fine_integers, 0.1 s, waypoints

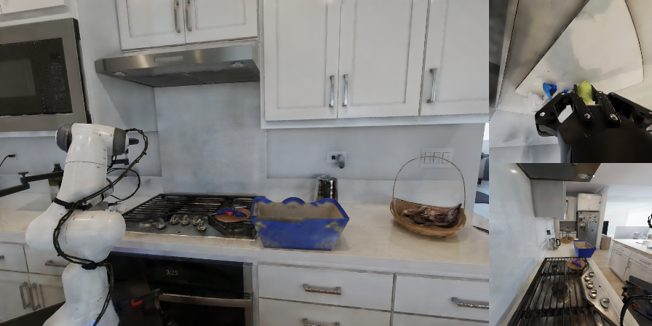R 40 698 36, 4 52 -85, -100 8 0, 30. Camera 51 -812 519, 54 82 -17, 83 -55 -3
3984,69805,3599,-18306,19770,5146,2959

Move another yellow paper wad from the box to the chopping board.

3890,69989,3574,-18375,19561,5263,0
